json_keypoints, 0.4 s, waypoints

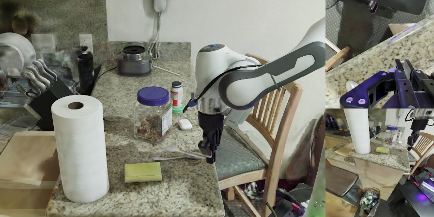R 305 203 82, -8 -1 -100, -25 97 1, 8. Camera -205 948 731, 61 -64 -47, -72 -70 1
{"arm": {"points": [314.7, 204.0, 201.4, 308.5, 189.1, 81.7, 301.4, 216.5, 82.0]}}

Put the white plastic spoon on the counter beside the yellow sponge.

{"arm": {"points": [312.3, 204.8, 157.4, 308.4, 193.6, 37.6, 303.2, 212.9, 37.6]}}
